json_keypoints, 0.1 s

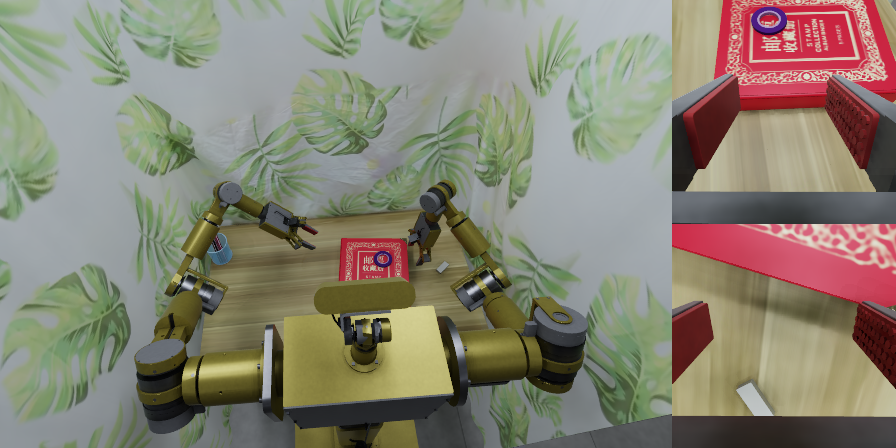R 486 -268 90, -7 14 -99, 99 15 -5, 81. L 512 105 210, -13 -73 -67, -98 18 0, 53. Camera -193 46 1306, 57 -2 -82, -7 -100 -3
{"right": {"points": [495.1, -285.6, 208.0, 436.4, -276.1, 92.2, 536.0, -260.5, 87.0]}, "left": {"points": [527.4, 192.7, 290.8, 475.7, 111.9, 209.9, 548.0, 98.8, 210.2]}}

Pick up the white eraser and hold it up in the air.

{"right": {"points": [496.5, -293.1, 207.1, 438.1, -286.0, 91.7, 533.6, -267.6, 85.7]}, "left": {"points": [527.3, 192.7, 290.8, 474.8, 112.0, 209.8, 549.0, 98.6, 210.3]}}
